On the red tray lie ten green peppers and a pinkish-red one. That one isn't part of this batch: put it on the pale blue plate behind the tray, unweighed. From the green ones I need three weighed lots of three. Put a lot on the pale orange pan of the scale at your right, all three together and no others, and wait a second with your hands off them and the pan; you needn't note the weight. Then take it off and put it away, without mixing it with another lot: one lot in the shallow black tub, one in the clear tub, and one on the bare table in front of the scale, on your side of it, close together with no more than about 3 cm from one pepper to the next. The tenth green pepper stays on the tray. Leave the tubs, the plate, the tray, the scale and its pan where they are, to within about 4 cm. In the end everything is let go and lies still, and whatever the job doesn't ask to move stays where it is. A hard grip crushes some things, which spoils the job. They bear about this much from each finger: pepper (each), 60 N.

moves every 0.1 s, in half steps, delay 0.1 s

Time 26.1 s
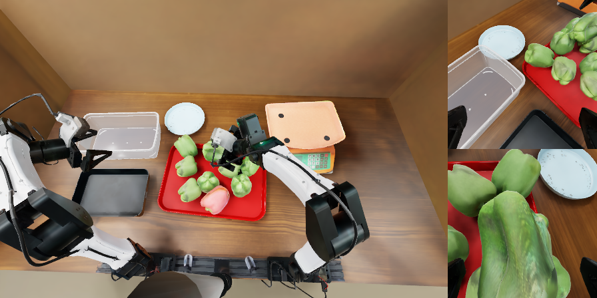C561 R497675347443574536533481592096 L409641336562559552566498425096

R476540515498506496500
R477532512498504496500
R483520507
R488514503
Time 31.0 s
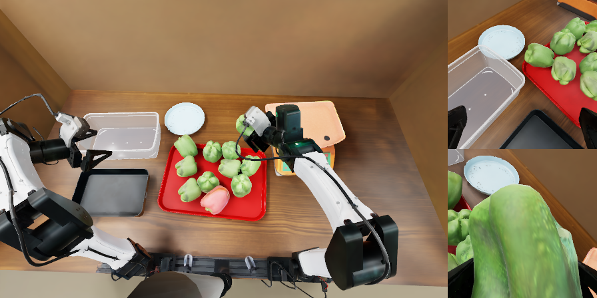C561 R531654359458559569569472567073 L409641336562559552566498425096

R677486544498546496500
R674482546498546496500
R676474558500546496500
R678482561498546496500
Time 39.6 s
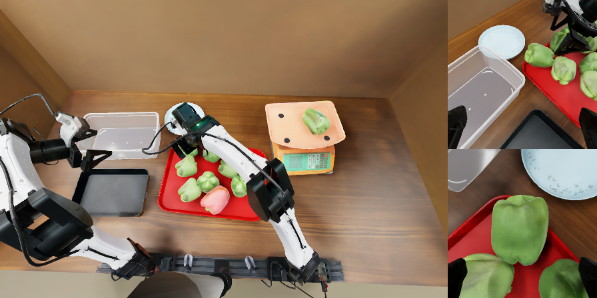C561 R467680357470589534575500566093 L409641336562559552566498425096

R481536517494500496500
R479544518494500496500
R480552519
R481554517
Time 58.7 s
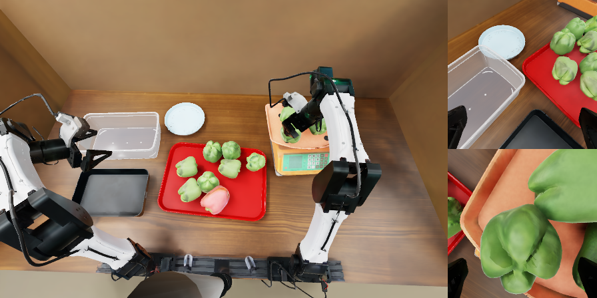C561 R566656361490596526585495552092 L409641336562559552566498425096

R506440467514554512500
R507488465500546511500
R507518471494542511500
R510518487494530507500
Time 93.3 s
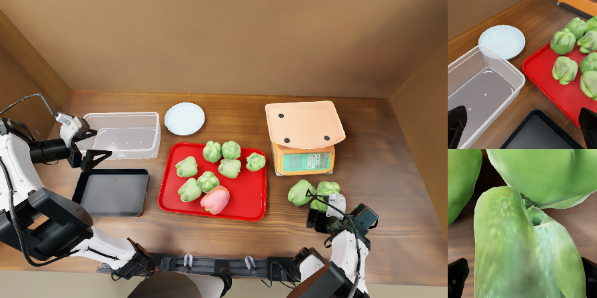C561 R589702291508587548598501482090 L409641336562559552566498425096

R510378509527498482500
R480358519529496486500
R448352531526494495500
R405382553514496512500
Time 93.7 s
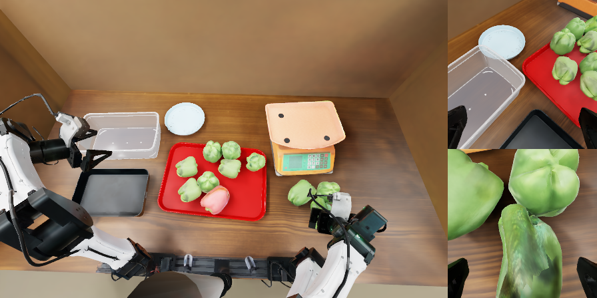C561 R585684292511582557599497486090 L409641336562559552566498425096

R383414567502502525500
R375448568485516532505
R381466563475528532505
R385472568472536525500
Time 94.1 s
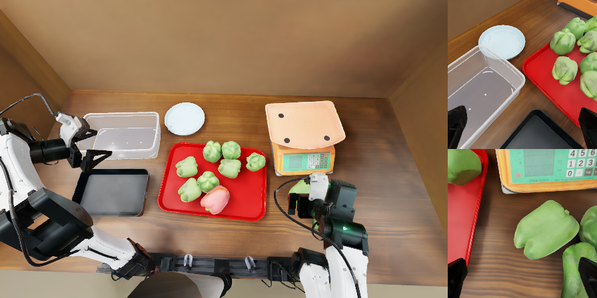C561 R559674304491585552599510501095 L409641336562559552566498425096

R385468572475536517500
R381466579476534510500
R376462583479532507500
R375468585483528501500
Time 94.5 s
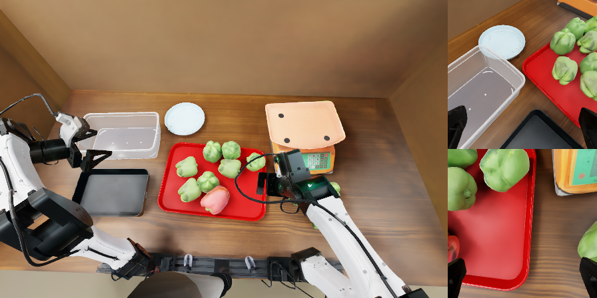C561 R536672315488593535599515493095 L409641336562559552566498425096

R375472585486526497500
R393478576489522494500
R408484569492520492500
R430492556494518492500
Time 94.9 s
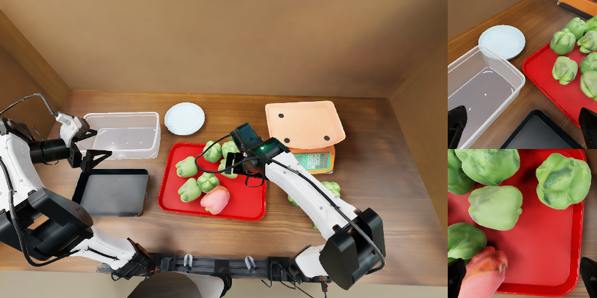C561 R515670326493597524598511485095 L409641336562559552566498425096

R440500547496514491500
R455512538493512490500
R462520533493510488500
R474524526495508487500
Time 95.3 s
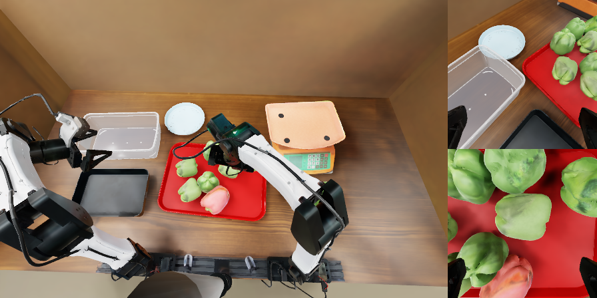C561 R505673331498598518598505481095 L409641336562559552566498425096

R480524519495506487500
R490512513499506492500
R497500514502506495500
R503494512505504496500
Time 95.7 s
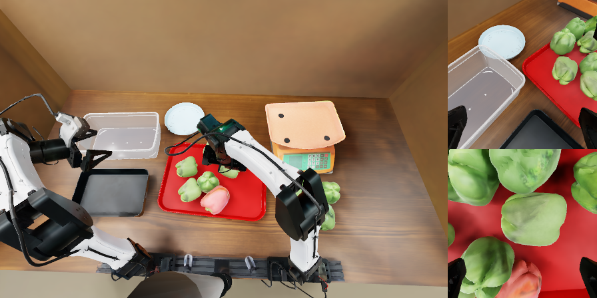C561 R502677332502599514598501479095 L409641336562559552566498425096

R504492514505504496500
R503494512505502496500
R503494512505502496500
R502496510
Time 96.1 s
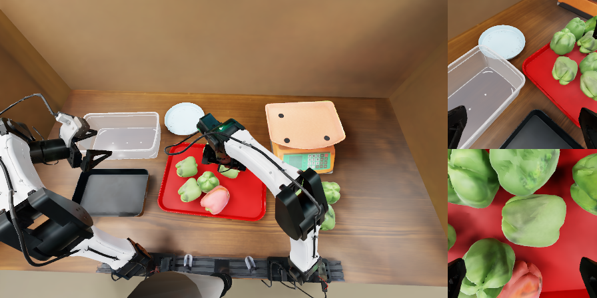C561 R502677333503599516598501479095 L409641336562559552566498425096

R502498506
hold
hold
hold
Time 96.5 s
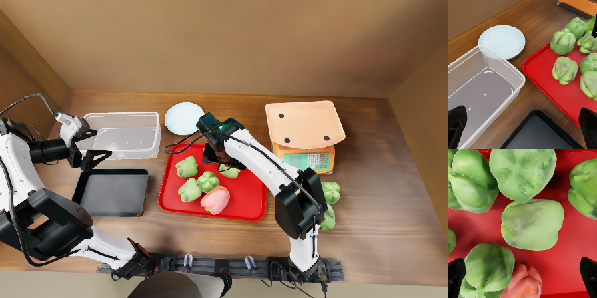C561 R503676334504599517598500478095 L409641336562559552566498425096

hold
R509516496502500499500
R519530494504500500500
R529556492506500498500
R537562491507500497500
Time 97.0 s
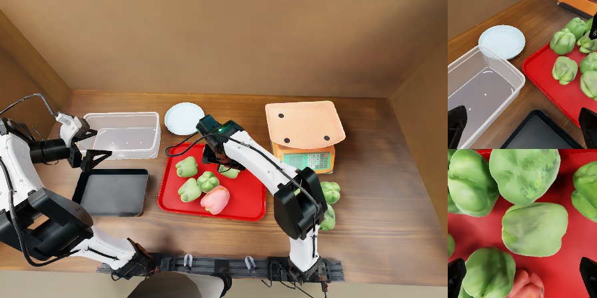C561 R503683334505598518598499478095 L409641336562559552566498425096

R534556499512500497500
R532554504512498497500
R528550510509498496500
R526548511
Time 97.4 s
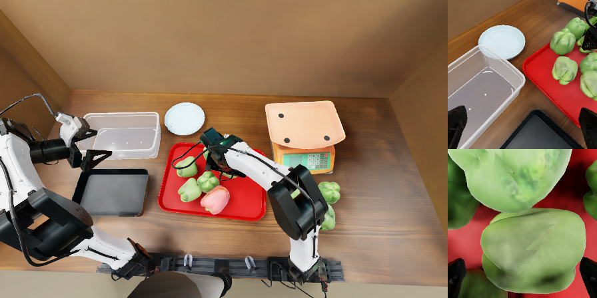C561 R504694335505597524598501478095 L409641336562559552566498425096

R523544514
R523550512496500495500
R521544504494500496500
R520528500494500496500
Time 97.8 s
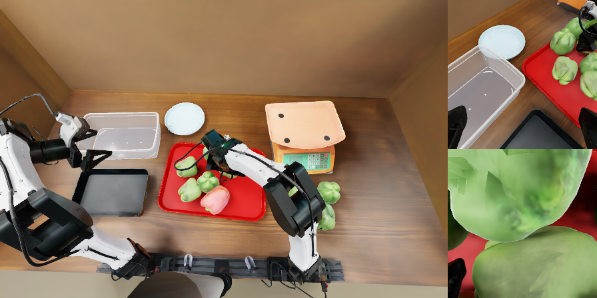C561 R505699338505597525598501478095 L409641336562559552566498425096

R516514497
R516512497
R516510497
R516510497
R514510496
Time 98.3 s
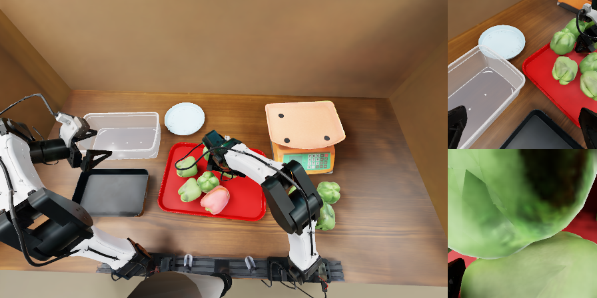C561 R505700339506597525598500478095 L409641336562559552566498425096

R510510493
R506508493
R503504497
hold
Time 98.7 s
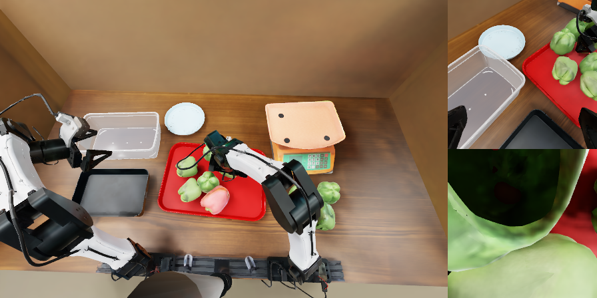C561 R507701338507597524598499478095 L409641336562559552566498425096

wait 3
R497500499501500502494
R497500499501500502494
R499500498500500500488
R499498498500500500488
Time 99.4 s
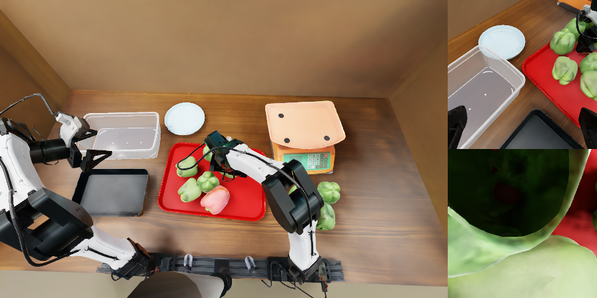C561 R507701338506597524598499478085 L409641336562559552566498425096

R499498498500500500488
R499498498500500500488
R500498500500500500488
R500498500500500500494
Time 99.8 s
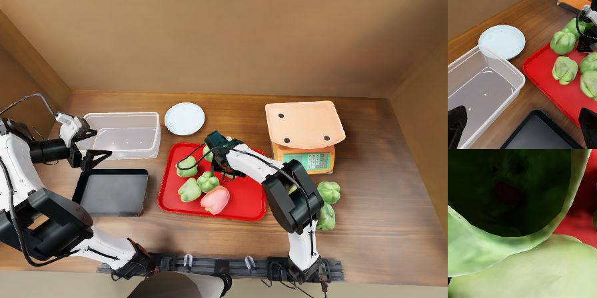C561 R507701338506597524598499478080 L409641336562559552566498425096

R500498500500500500494
R504480494503500503494
R507464491509500505504
R509434490515500509500
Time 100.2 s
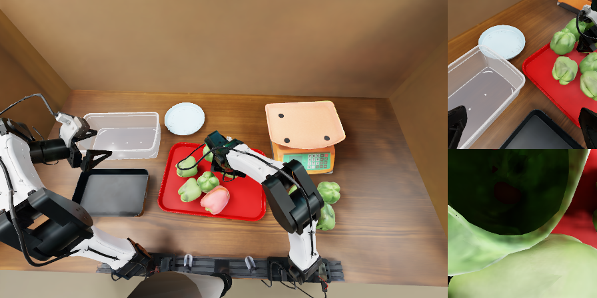C561 R508701337506597524598499478080 L409641336562559552566498425096

R504404500521500513500
R494360518529500518500
R491332525533500521500
R514320527535500520500
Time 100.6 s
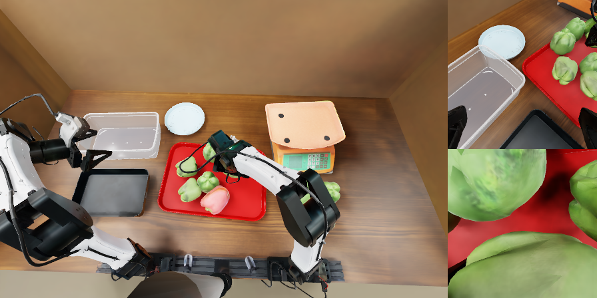C561 R509688334502595530598505479080 L409641336562559552566498425096

R531308532539502520500
R568320543537502515500
R593336550534500509500
R618378559526498500500
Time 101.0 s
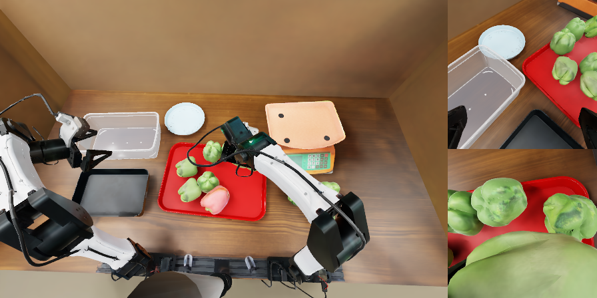C561 R520666339498591542596514476080 L409641336562559552566498425096

R632410559519496494500
R634432560511494491500
R634438560509490490500
R632442566509488490500
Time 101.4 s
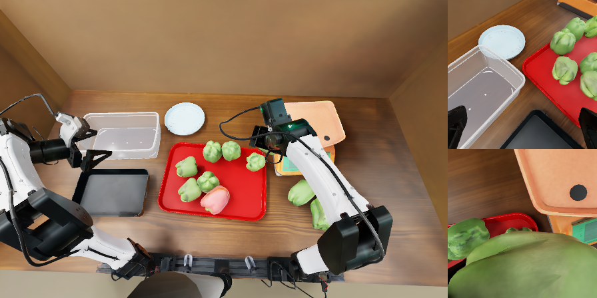C561 R546658346504590544595509471080 L409641336562559552566498425096

R633456568504488490500
R635470567500488489500
R636472570500488489500
R623490570495486493500
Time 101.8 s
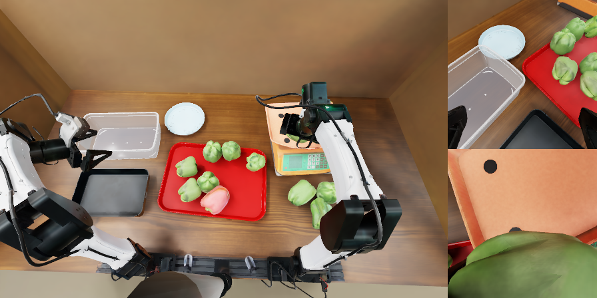C561 R571657355510591540595503470080 L409641336562559552566498425096

R610508564492486497500
R562536539489488500500
R521550515490488502500
R496544506493490503500
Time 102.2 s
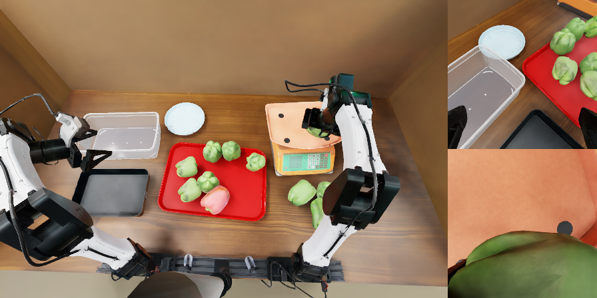C561 R586664360510595530596498472080 L409641336562559552566498425096

R491542508493492505500
R492542512492494506500
R493542514493496505500
R493530514495496504500
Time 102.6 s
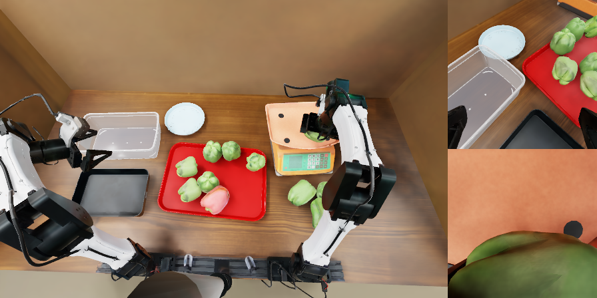C561 R586672360508597524596498474080 L409641336562559552566498425096

R493520514
R493510514
R493502514
R492502512
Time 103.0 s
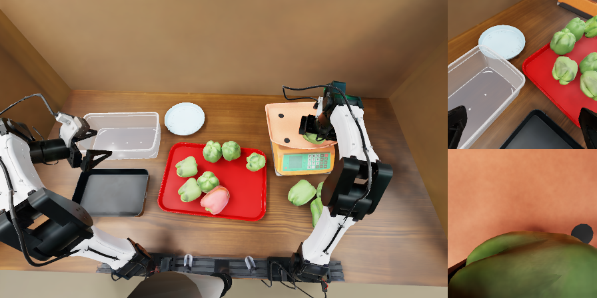C561 R586674360508597523596498474080 L409641336562559552566498425096

R492502512
R491502510
R491502510
R494502507
R498502505
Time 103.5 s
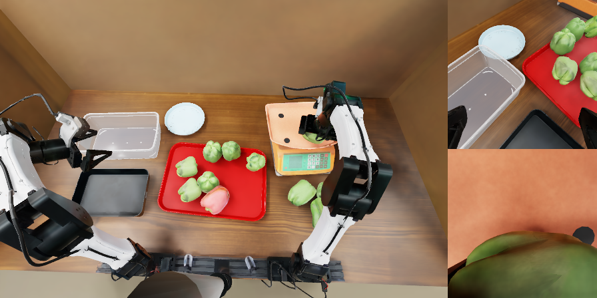C561 R586674361507597524597499474080 L409641336562559552566498425096

R497500503
hold
R501496502
R501496502
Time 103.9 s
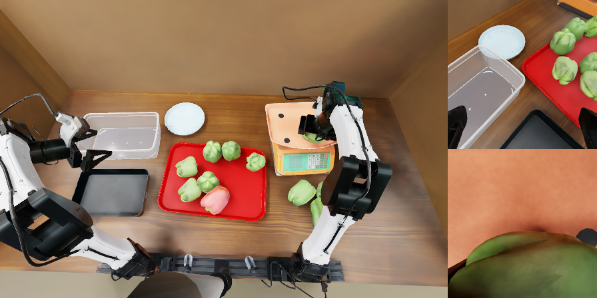C561 R585675361506597524597500475080 L409641336562559552566498425096

R501496502
R501496502
R501496502
R501496502
R501496502
R501496502500500500516
R501496502500500500516
R501496502500500500510
R501496502
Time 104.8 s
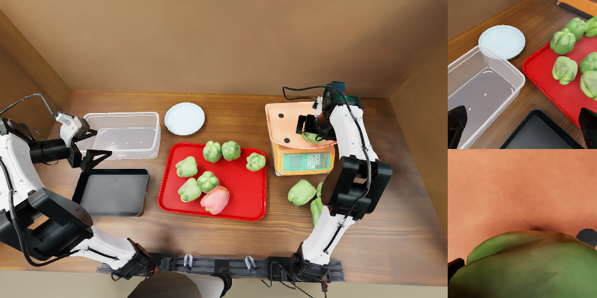C561 R585674361506597524597500475095 L409641336562559552566498425096

hold
hold
R497480497504500498500
R497458497510500498500
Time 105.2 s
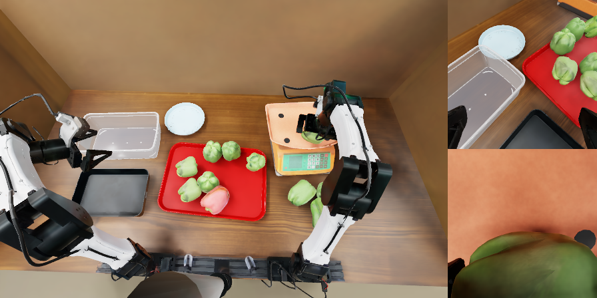C561 R585674362507597524597500475095 L409641336562559552566498425096

R493418499520500496500
R491376499530500494500
R481324495542496491500
R471294493552490489500
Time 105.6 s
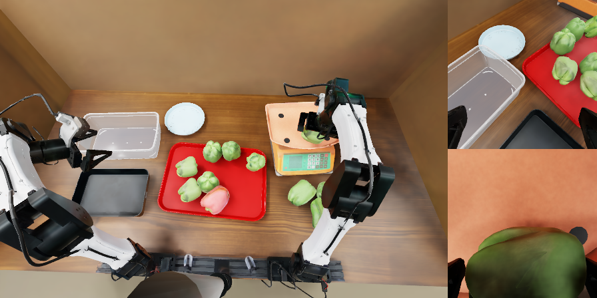C561 R585664362508594532597500475095 L409641336562559552566498425096

R430312479548484490500
R397346468541482494500
R361422459524480501500
R350486453510482504500
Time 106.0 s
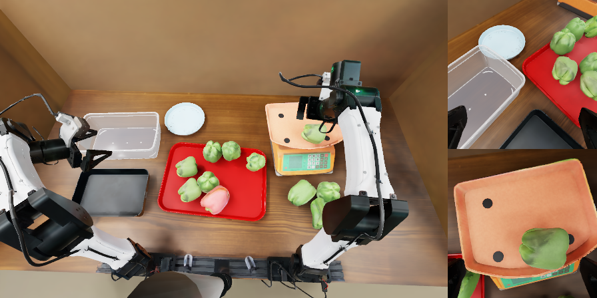C561 R569637360505583555599502488095 L409641336562559552566498425096

R352542448494486507500
R358566447487490505500
R363566449486494504500
R365558448490494502500
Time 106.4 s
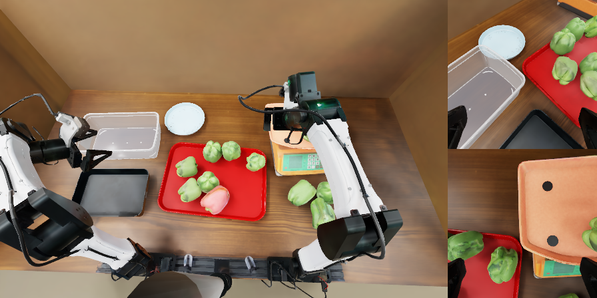C561 R541646353494587549600505503095 L409641336562559552566498425096

R366554450491496499500
R369560451490496498500
R368570456490496496500
R369584458486496493500
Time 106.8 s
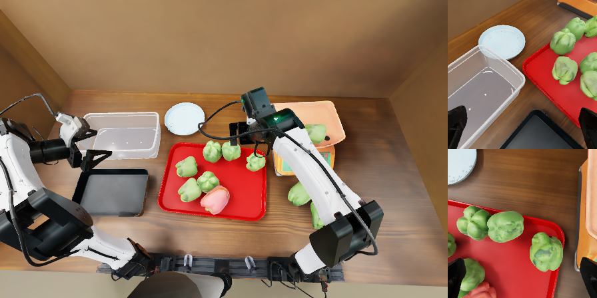C561 R515653345488588545599507514095 L409641336562559552566498425096

R368590460485496491500
R366582466487494490500
R361562474494494492500
R360550477497494493500
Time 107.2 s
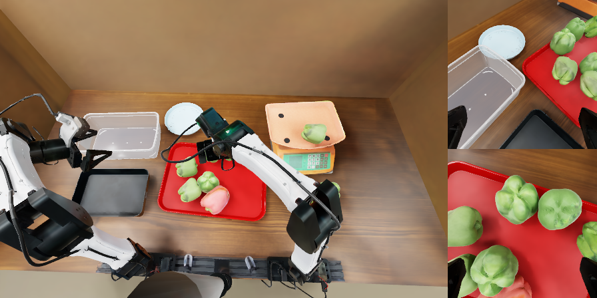C561 R490668338488593534597504523095 L409641336562559552566498425096

R379542475499496492500
R397540478500498494500
R428532483502500495500
R446524486504502494500
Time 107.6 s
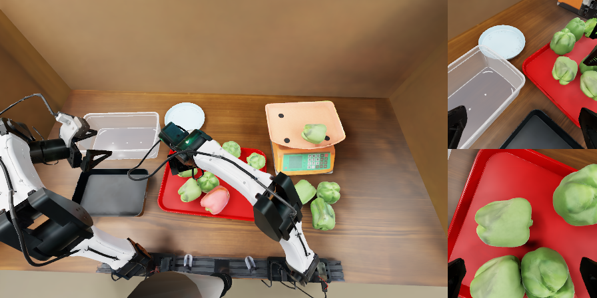C561 R469676332488595530595502530095 L409641336562559552566498425096

R474512494504504494500
R490504502505506496500
R502500506506506498500
R505498507506506498500
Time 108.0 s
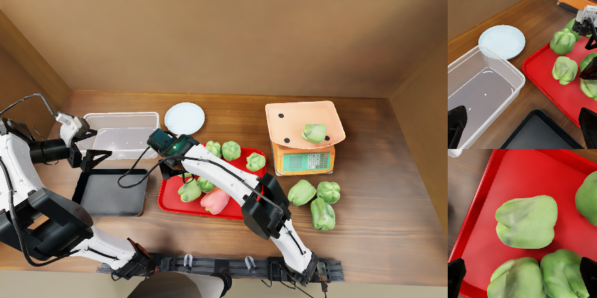C561 R465677331489595529595502531095 L409641336562559552566498425096

R507500506506506498500
R507500506506506498500
R506500504506504498500
R503502503
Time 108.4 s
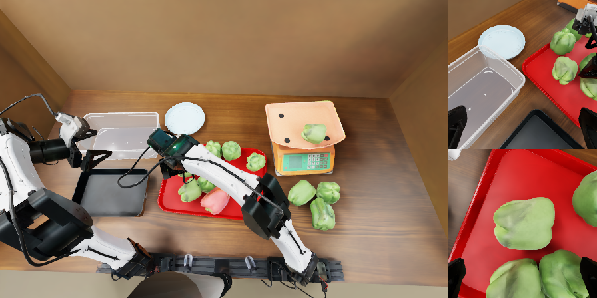C561 R466677332490594531596501529095 L409641336562559552566498425096

R504502498
R505504496
R504504494
R502500495
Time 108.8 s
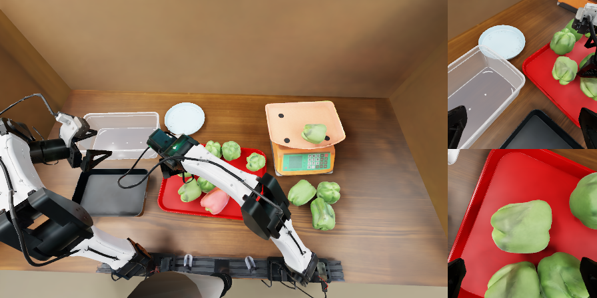C561 R466678332491594532596499529095 L409641336562559552566498425096

R499494498
R499494498
R500494500
R491512510496500500500
R483530522493500499500
R480552530488500498500
R485580530483500496500
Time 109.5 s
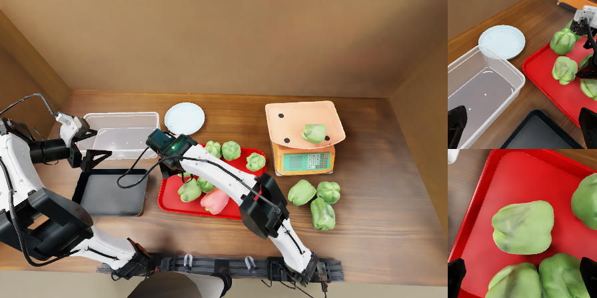C561 R464679333491594532596499529095 L409641336562559552566498425096

R496592521483498496500
R504588520486498497500
R504574516489498500500
R510580509488498498500
